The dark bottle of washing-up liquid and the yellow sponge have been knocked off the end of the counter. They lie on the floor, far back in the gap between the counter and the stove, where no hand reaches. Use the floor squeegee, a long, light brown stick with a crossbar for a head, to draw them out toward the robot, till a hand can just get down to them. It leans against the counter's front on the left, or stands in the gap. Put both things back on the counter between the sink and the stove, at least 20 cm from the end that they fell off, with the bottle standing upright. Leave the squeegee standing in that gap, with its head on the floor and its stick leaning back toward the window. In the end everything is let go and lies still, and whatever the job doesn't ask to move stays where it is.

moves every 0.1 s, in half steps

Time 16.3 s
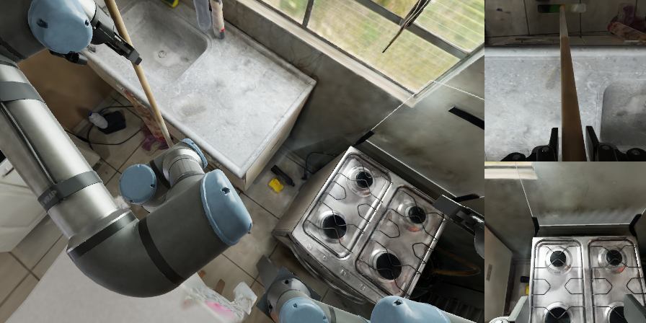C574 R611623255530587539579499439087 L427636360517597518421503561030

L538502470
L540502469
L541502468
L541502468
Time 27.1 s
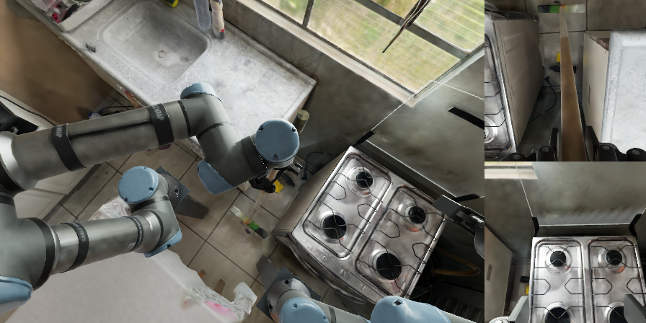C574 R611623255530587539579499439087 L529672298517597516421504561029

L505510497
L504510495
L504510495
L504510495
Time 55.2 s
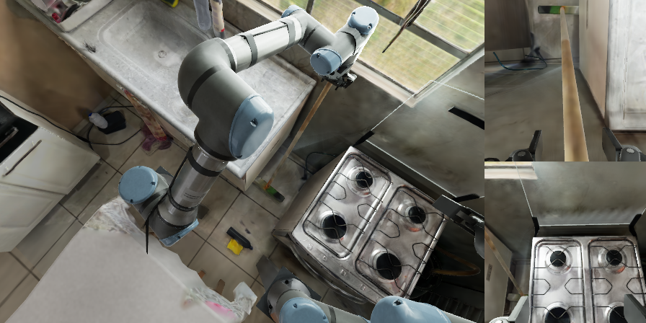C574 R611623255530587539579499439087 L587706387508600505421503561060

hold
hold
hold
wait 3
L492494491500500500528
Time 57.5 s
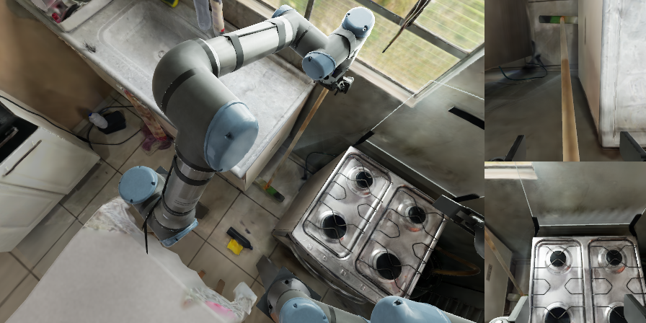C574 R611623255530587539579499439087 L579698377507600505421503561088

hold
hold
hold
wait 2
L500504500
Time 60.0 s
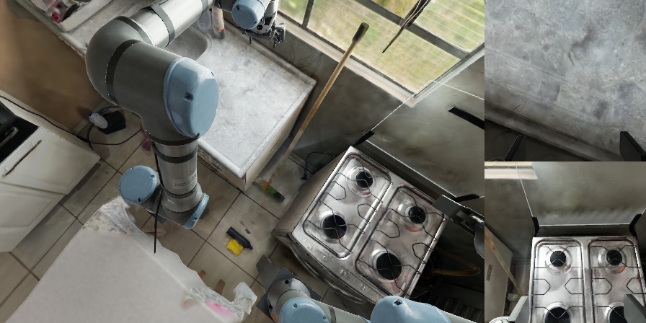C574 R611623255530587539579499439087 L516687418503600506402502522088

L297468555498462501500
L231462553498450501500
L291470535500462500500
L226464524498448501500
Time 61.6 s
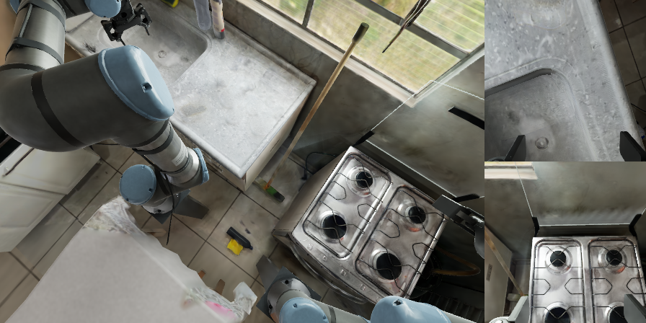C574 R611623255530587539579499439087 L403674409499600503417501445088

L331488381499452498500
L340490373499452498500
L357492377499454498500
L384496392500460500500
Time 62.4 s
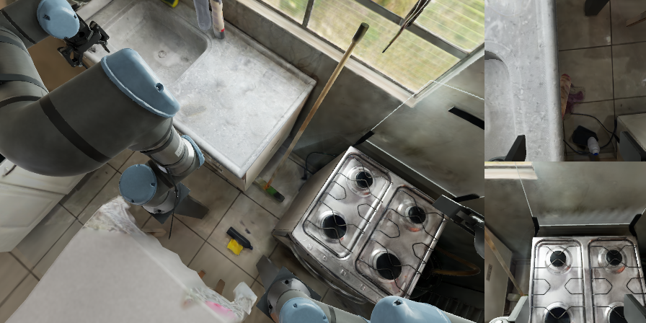C574 R611623255530587539579499439087 L376673387499600502436501423088

L493498490
L497498495
hold
hold
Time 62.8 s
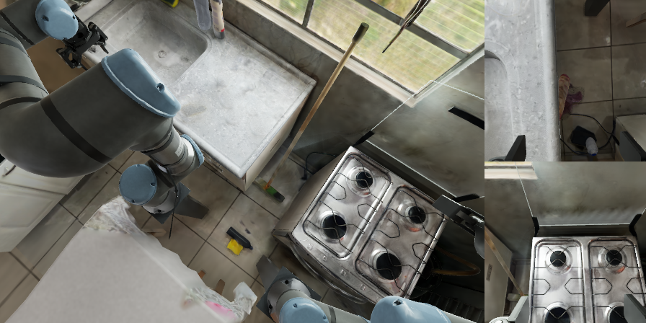C574 R611623255530587539579499439087 L376673386499600502437501422088

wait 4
R496514512499500503500
R484554544501502509500
R462614587499506517500
R430686627499508527500
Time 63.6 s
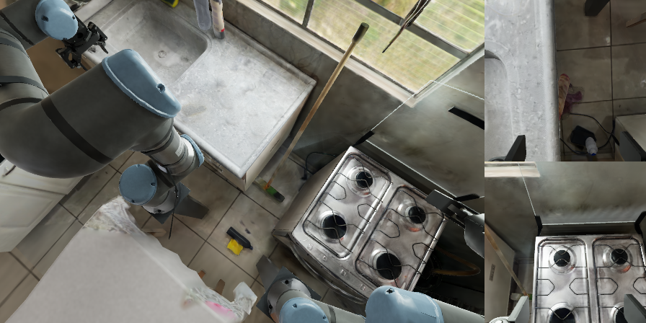C574 R610626258529587539579501439087 L375673386499600502437501422088

R437666608499508524500
R408716618496510531500
R425668583497508524500
R393718585494512530500
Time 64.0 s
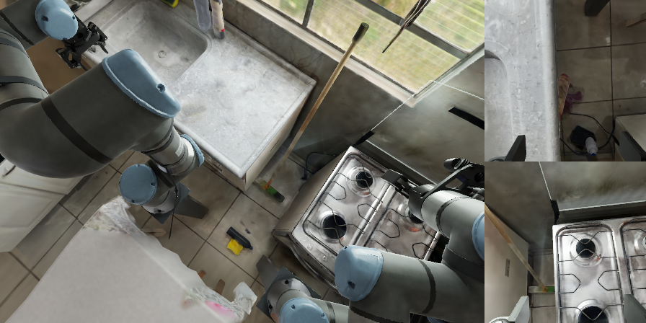C574 R600651274519591537576510436087 L375673386499600502437501422088

R364760570491514534500
R383718551493512529500
R362746526488516532500
R397678508491512523500
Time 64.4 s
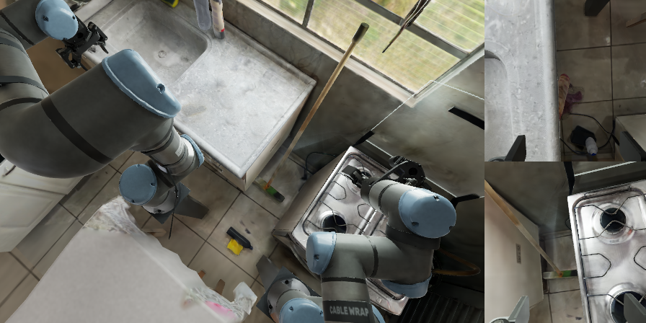C574 R585679281509594533570518431087 L376673386499600502437501422088

R386696487488514525500
R384696466485514524500
R387688452484514523500
R408654451486512519500
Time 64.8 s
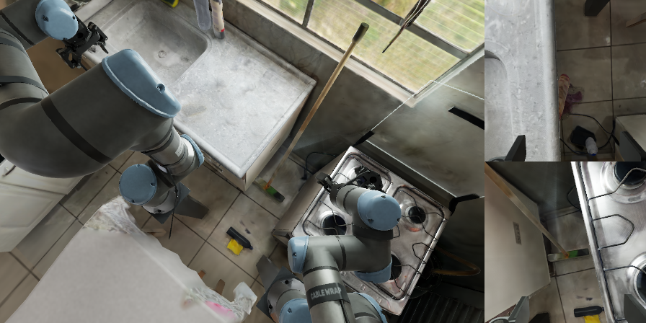C574 R572702279501596528564521426087 L376673386499600502437501422088

R438604460490508514500
R462562472493506507500
R480532484
R490516492
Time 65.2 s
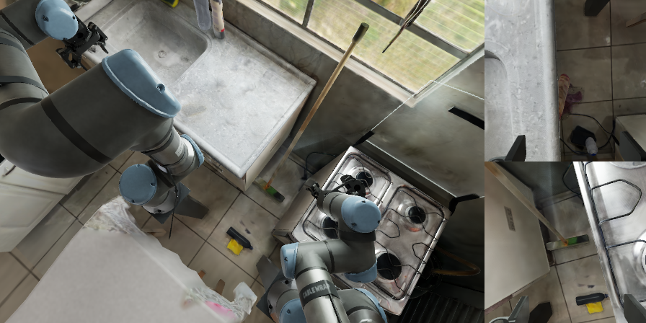C574 R566712275498597525561521424087 L376673386499600502437501422088

R495508496
R498504497
hold
hold
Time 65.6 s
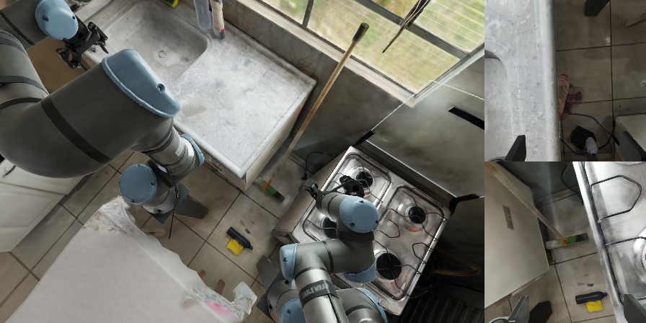C574 R565712274498597524561520423087 L375673386499600502437501422088

hold
R498502504
R485516510499500503500
R467536519496500505500
R444562527492500505500
R420590531487500509500
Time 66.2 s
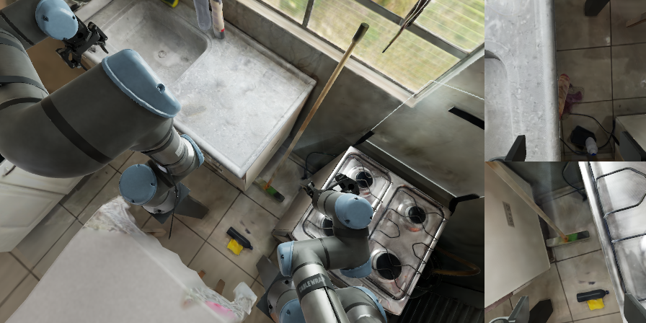C574 R562716276497597522561520423087 L375673386499600502437501422088

R398616531482500509500
R378640523481502510500
R365662510478502510500
R357678491474504508500
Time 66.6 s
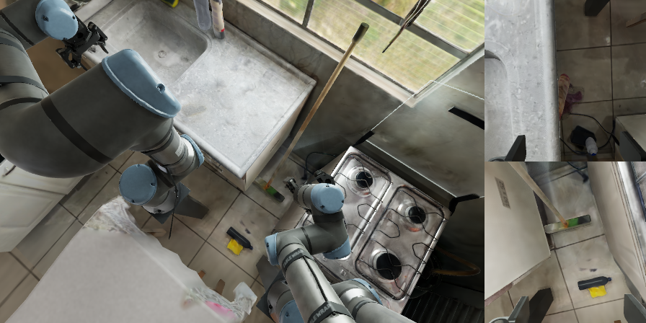C574 R551729279493598516560517422087 L375673386499600502437501422088

R358690469471504507500
R362694447470504505500
R374694425471504503500
R388688406471504500500
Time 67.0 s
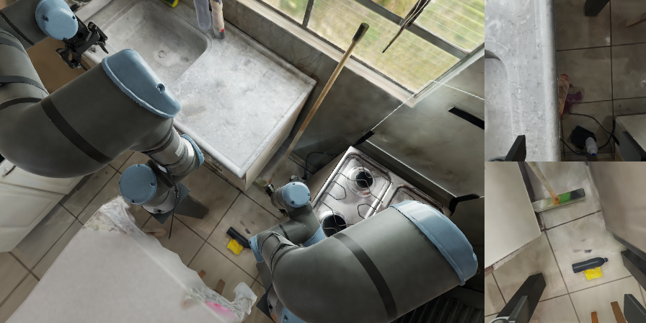C574 R533752276490599504558509419087 L375673386499600502437501422088

R406676394472504497500
R425660386475504495500
R445640388477504494500
R462618395480504494500
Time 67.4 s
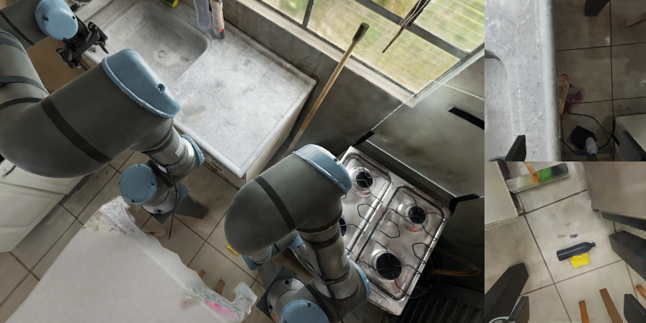C574 R522775262492599492556498417087 L375673386499600502437501422088

R477594410484502494500
R487566432488502496500
R493542457492502496500
R497524473
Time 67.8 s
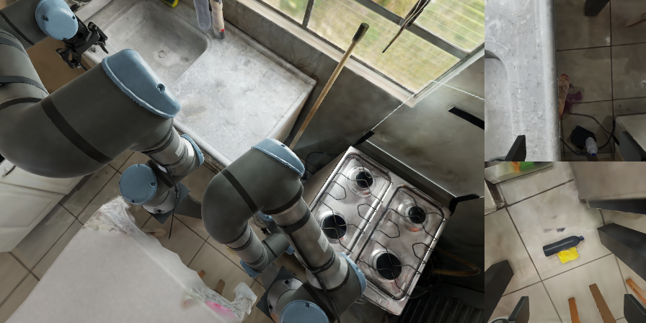C574 R519784253494599487556492417087 L375673386499600502437501422088

R498512487
R498506494
R499504498
hold
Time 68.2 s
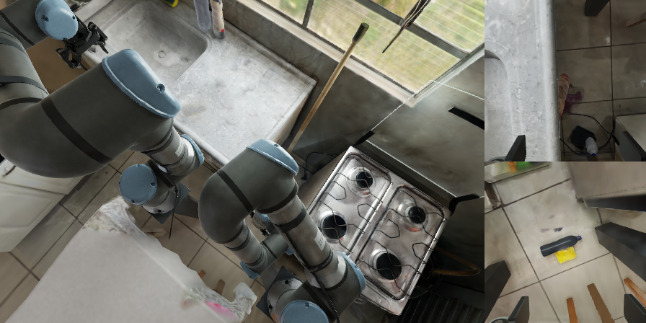C574 R519785252495599486555491417087 L375673386499600502437501422088

hold
R497506502
R488518510500504500500
R473540520500508500500
R454568532497516499500
R437600542497522499500
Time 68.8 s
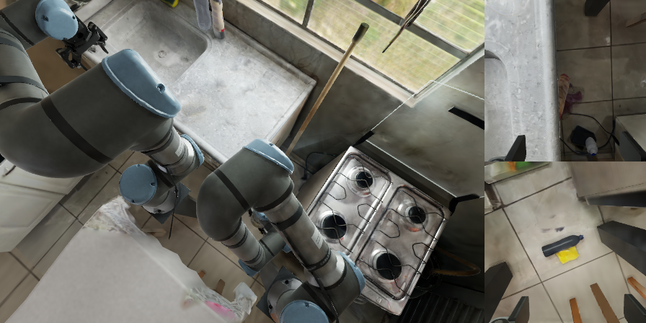C574 R516790254495599486552491415087 L375673386499600502437501422088

R419632548496530498500
R406662550496536498500
R396692549495542496500
R390720544494548494500
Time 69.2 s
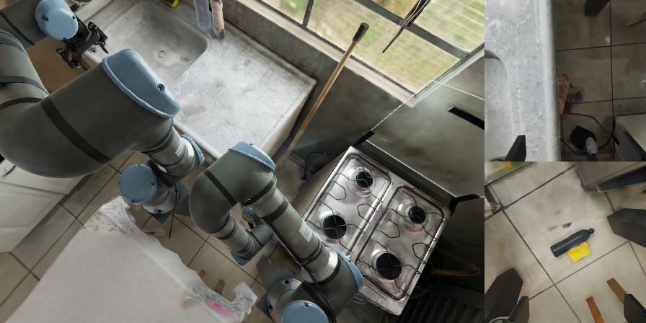C574 R506808260494599485540489409087 L375673386499600502437501422088

R389744535494552494500
R414694523494540494500
R418708511494542494500
R424724497494546494500
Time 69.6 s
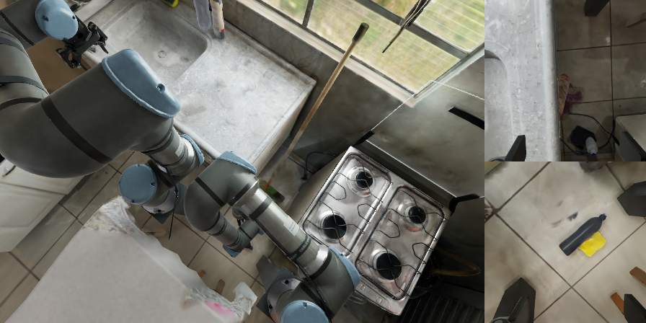C574 R494834263493598484521486403087 L375673386499600502437501422088

R425754485491552494500
R444706484494542494500
R452720471493546493500
R464730457493548493500
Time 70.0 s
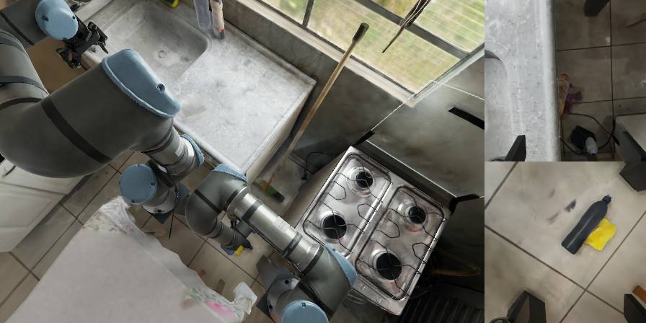C574 R486861261492598482502482402087 L375673386499600502437501422088

R473752441490554492500
R483700449493542493500
R497704437493544493500
R510702429493546493500
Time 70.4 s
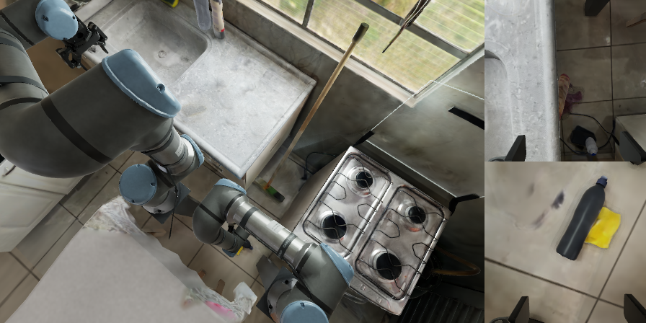C574 R484888255492598481482480404087 L375673386499600502437501422088

R524710417492550491500
R537710406492552491500
R551700402491550489500
R559680404491548489500
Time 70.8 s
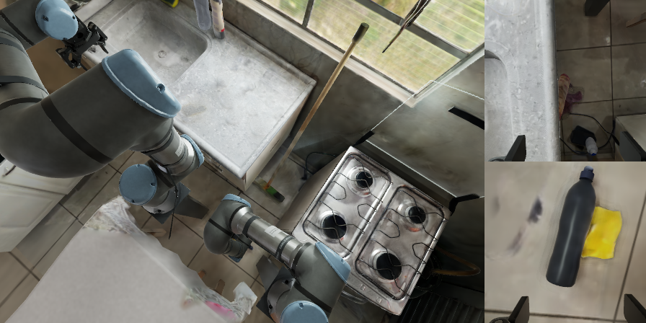C574 R487913244491597479461477411087 L375673386499600502437501422088

R564656408492544491500
R563632418493540493500
R558606428493534493500
R551582443494526494500
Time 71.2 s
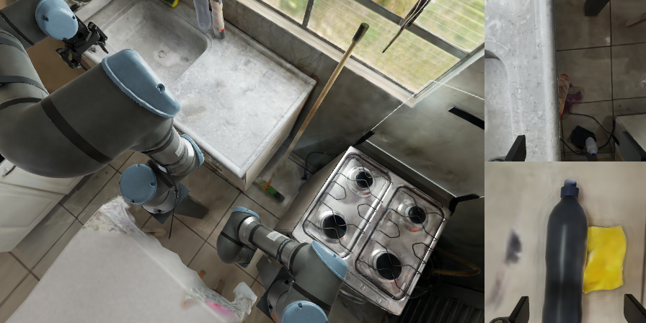C574 R494929235491597478447476418087 L375673386499600502437501422088

R537556459495518496500
R524534475496512498500
R512518485499506498500
R506510494
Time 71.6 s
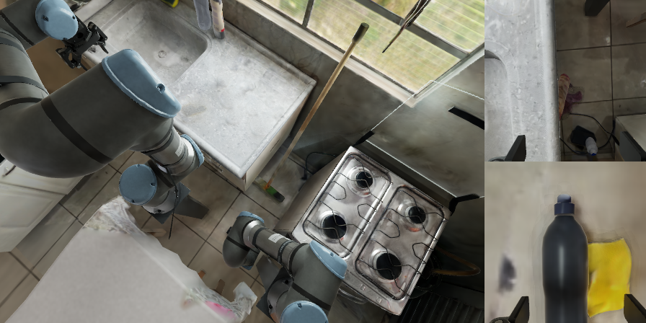C574 R499936230491597477441476423087 L375673386499600502437501422088

R502504496
hold
hold
hold
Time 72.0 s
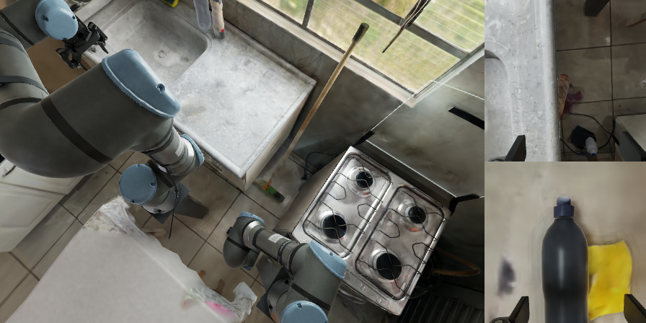C574 R499936230491597477440476423087 L375673386499600502437501422088

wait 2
R498512501
R498524501
R498536501
R500538500
R500542500
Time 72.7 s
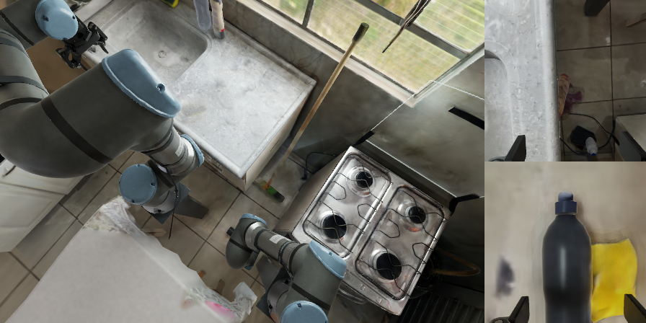C574 R499940230491597477440476423087 L375673386499600502437501422088

R501544497
R499544496
R499544496
R498544494
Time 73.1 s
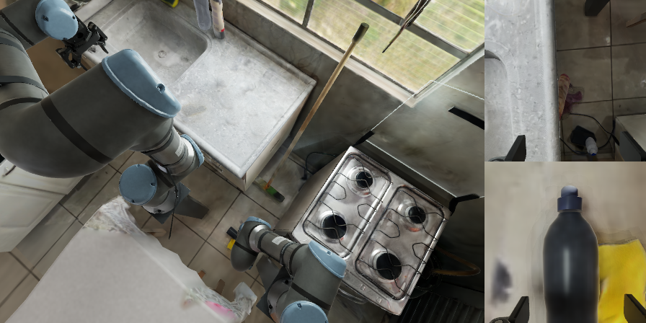C574 R498944230491597477441476423087 L375673386499600502437501422088

R498542494
R498542494
R499530496500502500460
R501520497500502500460
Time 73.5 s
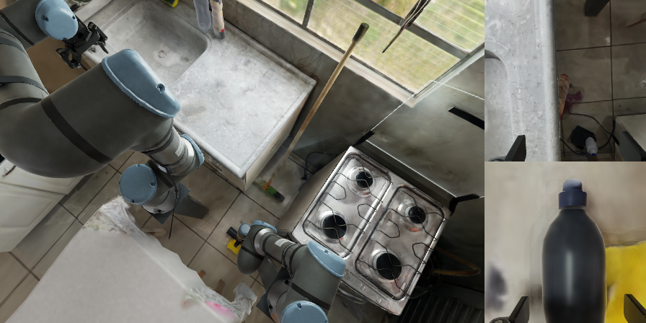C574 R498950229491597477440476423087 L375673386499600502437501422088

R502512499500502500460
R502506499
R502504499500500500460
R502502499500500500460
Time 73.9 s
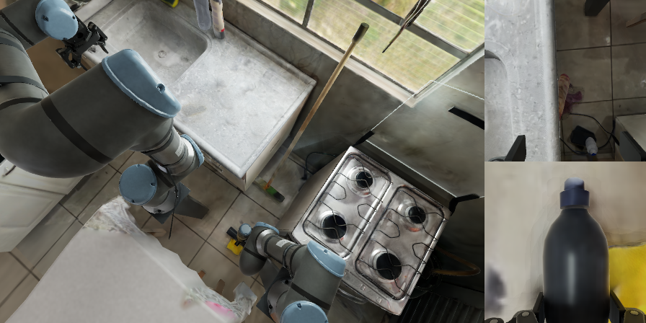C574 R498951229491597477440476424059 L375673386499600502437501422088

R502500499500500500460
R502500499500500500460
R502500499500500500460
hold
hold
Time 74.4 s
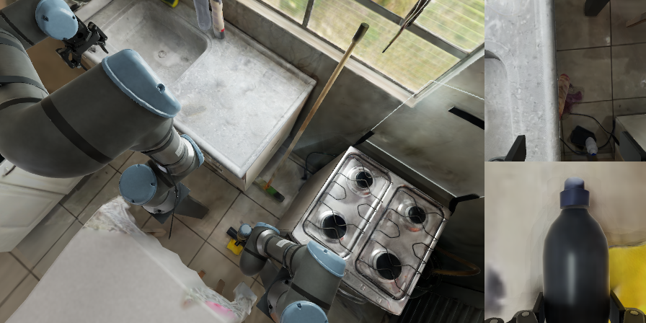C574 R498951229490597477440476424059 L375673386499600502437501422088

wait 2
R503486501
R504474502
R502464503
R499466506
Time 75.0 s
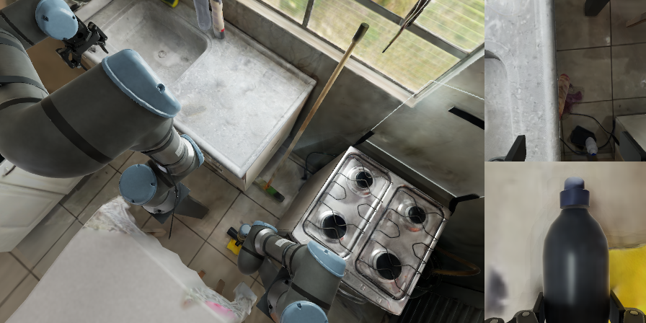C574 R499949229491597477440476424058 L375673386499600502437501422088

R497462507
R500458507
R500454507
R500450507
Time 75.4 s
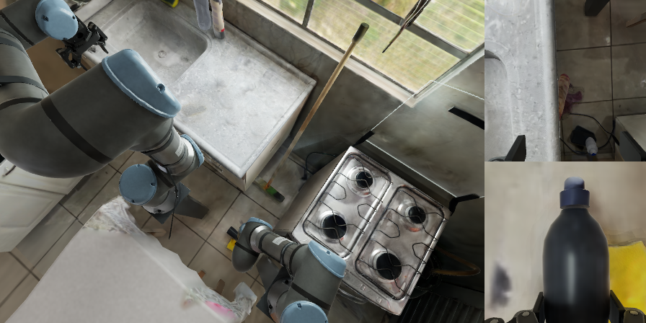C574 R499945229491597477440476424058 L375673386499600502437501422088

R500454507
R499466506
R499476506
R498486504
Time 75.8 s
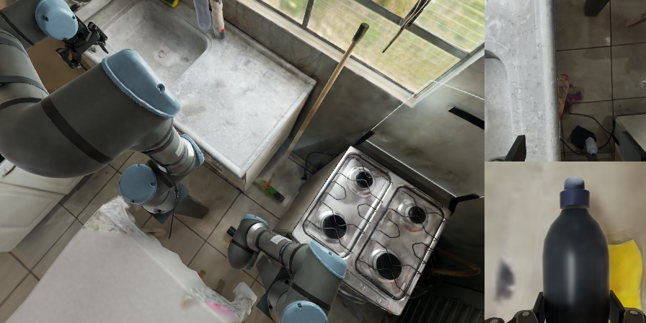C574 R499941230491597477440476424058 L375673386499600502437501422088

R499492503
R498494501
R498496501
R498496501
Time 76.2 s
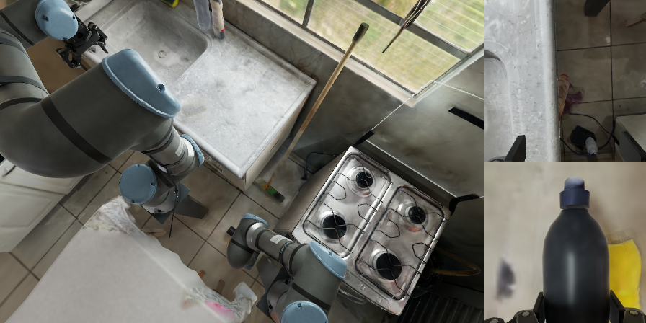C574 R499940230491597477440476424058 L375673386499600502437501422088

R498498501
hold
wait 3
R497498502
R491490508499502498490
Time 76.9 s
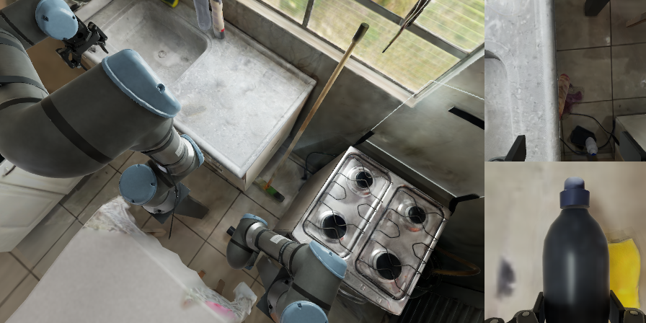C574 R499940230490597477440476424058 L375673386499600502437501422088

R480476518499506498490
R469458530498510497490
R457438540497514495490
R449414553497518495490
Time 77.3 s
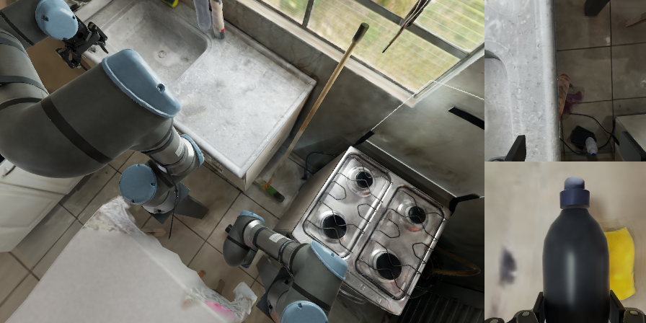C574 R495935233491597477437476426058 L375673386499600502437501422088

R441390563497522495490
R437364572496526493490
R439340578497530492490
R444314582496532491490
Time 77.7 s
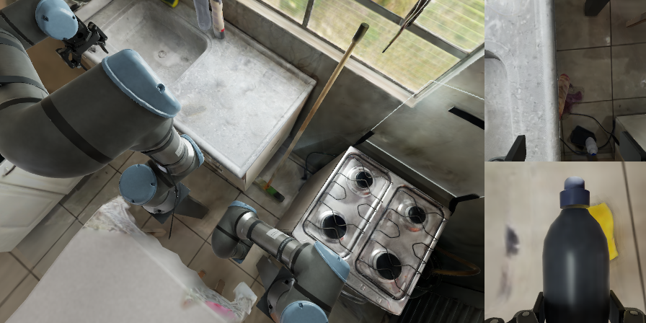C574 R488920242491597476429477433058 L375673386499600502437501422088

R453288581496536491490
R466266580496538491490
R482244574495538489490
R492298553497530492490
